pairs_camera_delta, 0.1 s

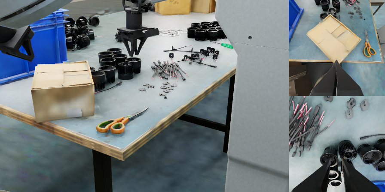R -38 -157 1244, -1 92 39, -72 26 -65, 28. L -289 -100 869, 34 49 80, 85 20 -49, 0. Camera 426, 0 -92 -39

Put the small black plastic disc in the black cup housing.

R: position x=+13 y=+12 z=-18 rotation rx=+0.0 ry=+1.6 rz=+0.0 grip=+1 | L: position x=+0 y=+0 z=+0
